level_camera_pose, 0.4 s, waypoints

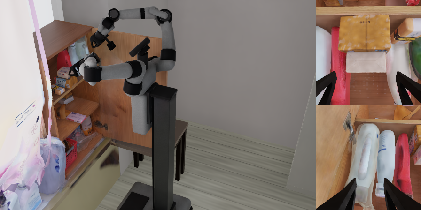R -379 1039 2160, -44 81 38, -47 15 -87, 38. L -495 1151 2039, -71 62 34, -44 0 -90, 83. Camera 1545, 0 56 83, 100 0 0
R405760790456581538453515413038 L376788760429562534456500410083

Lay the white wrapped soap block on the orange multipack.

R405759790456581538453516413039 L389783747428561533458500409090
